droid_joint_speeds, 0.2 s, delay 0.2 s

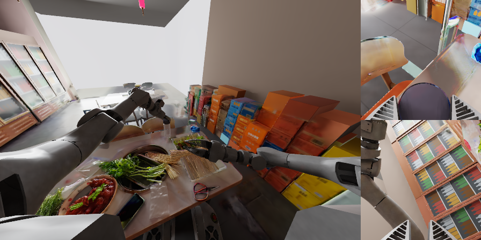R joints -31 -68 -77 -90 160 -65 27, 257 -21 292, 17 97 16, -50 23 -84, 22. L joints 5 18 41 -48 -25 58 -26, 672 129 196, 57 -32 -76, -48 -87 0, 64. Base. Camera -119 26 665, 86 -3 -51, -3 -100 0

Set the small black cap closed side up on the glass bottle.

[0.00, 0.00, 0.00, 0.00, 0.00, 0.00, 0.00, 0.80, 0.02, -0.02, 0.00, 0.05, 0.01, -0.06, 0.00, 0.50, 0.000, 0.000, 0.00]
